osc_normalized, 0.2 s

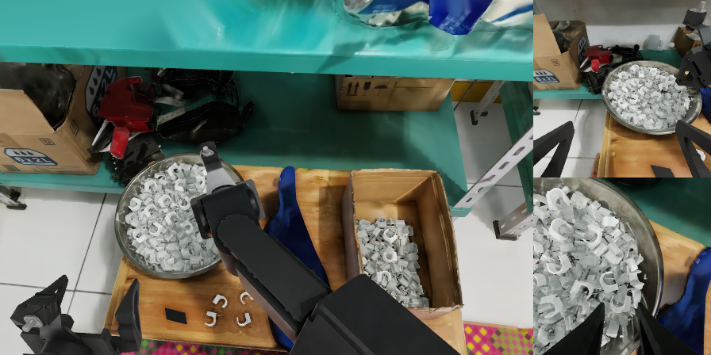R 602 89 81, 40 18 -90, 41 -91 0, 32. L 437 238 165, 93 2 -38, 2 -100 -1, 99. Camera 340 -21 711, 46 6 -89, 8 -100 -3

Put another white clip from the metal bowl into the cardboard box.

[0.002, 0.001, -0.032, 0.000, 0.000, 0.000, 0.34, 0.000, 0.000, 0.000, 0.000, 0.000, 0.000, -0.99]
